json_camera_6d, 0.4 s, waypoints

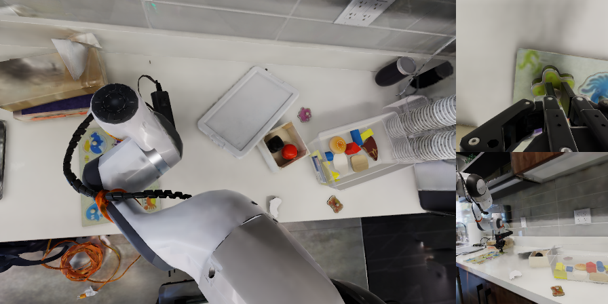R -275 -50 649, -27 7 96, 24 97 0, 11. Camera 700, 17 -16 -97
{"arm": {"position": [-0.275, -0.050, 0.649], "rotation": [0.932, -0.225, 0.283, 0.236, 0.972, -0.002], "gripper": 0.011}}

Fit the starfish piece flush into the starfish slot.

{"arm": {"position": [-0.274, -0.049, 0.653], "rotation": [0.934, -0.226, 0.278, 0.233, 0.972, 0.006], "gripper": 0.000}}
